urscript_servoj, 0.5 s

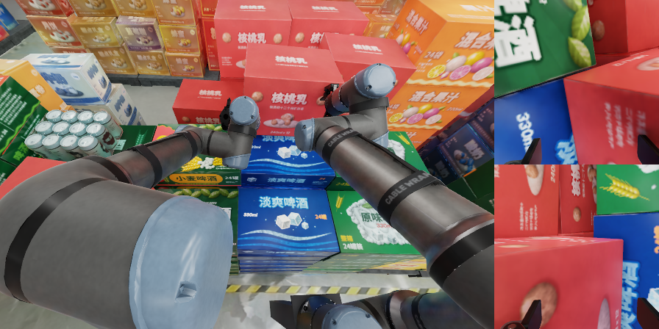R joints -82 -96 -109 -29 83 99, 656 -328 1178, 59 -3 -80, -80 5 -60, 88. L joints -105 -114 -102 -17 91 -92, 669 -67 1086, 59 -14 -80, 77 -18 60, 87. Camera 90 -10 1671, 56 -4 -83, -4 -100 2
servoj([-1.4344, -1.6788, -1.8957, -0.5067, 1.4548, 1.7233]) # right
rq_move(0) # right
servoj([-1.8402, -1.9816, -1.7808, -0.3041, 1.5911, -1.6042]) # left
rq_move(1) # left

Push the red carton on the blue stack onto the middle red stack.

servoj([-1.4380, -1.7012, -1.8689, -0.5099, 1.4573, 1.7195]) # right
servoj([-1.8344, -2.0005, -1.7542, -0.3142, 1.5866, -1.5988]) # left
rq_move(0) # left
